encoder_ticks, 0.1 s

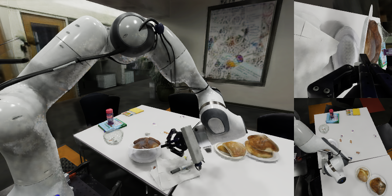R joints -28 48 -15 -96 41 83 -54, 431 -178 109, -19 85 -48, 26 52 81, 1. Camera -99 -463 534, 78 55 -29, 57 -82 -3
1728,2592,1881,955,2511,2992,1431,1

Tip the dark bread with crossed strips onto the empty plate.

1742,2656,1882,1006,2513,2943,1564,0
